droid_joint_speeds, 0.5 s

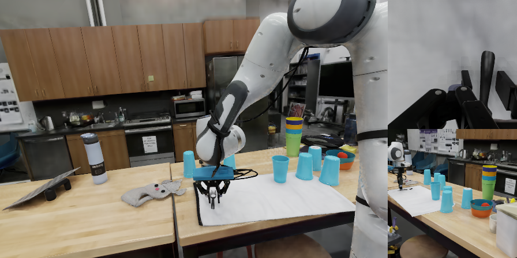R joints 34 8 -6 -142 0 150 51, 415 223 29, -2 -2 -100, 39 92 -2, 32. Camera -204 439 494, 94 -24 -25, -27 -96 -9

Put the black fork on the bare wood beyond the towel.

[0.00, 0.04, 0.00, 0.00, 0.01, 0.04, 0.00, 0.64]
